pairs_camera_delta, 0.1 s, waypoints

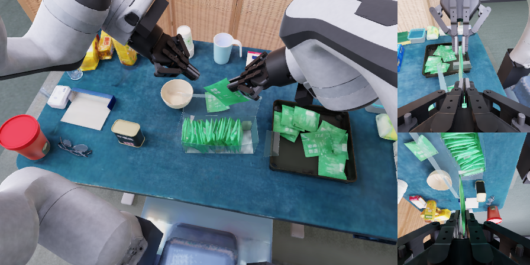R 89 -116 607, -65 13 75, -35 83 -44, 8. L -17 -144 613, 77 51 39, -33 83 -44, 2. Camera 810, 0 -47 -88

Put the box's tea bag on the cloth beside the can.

R: position x=-8 y=-2 z=-2 rotation rx=+0.4 ry=-1.0 rz=+1.0 grip=-7 | L: position x=-1 y=-4 z=-5 rotation rx=-0.3 ry=+0.9 rz=+1.1 grip=-2
